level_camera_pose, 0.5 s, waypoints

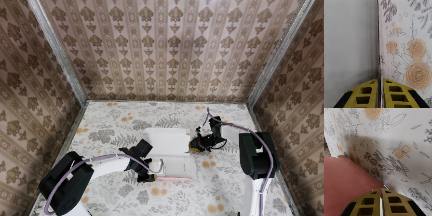R 154 816 454, -75 66 0, 66 75 -5, 0. L -38 829 304, 49 87 -5, -4 -4 -100, 1. Camera 856, 0 74 67, 100 0 0
R538704363425566500566575495000 L490707326549587495496496400001

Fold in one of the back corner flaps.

R538707365426568501568574496000 L490707326549587495496496400000
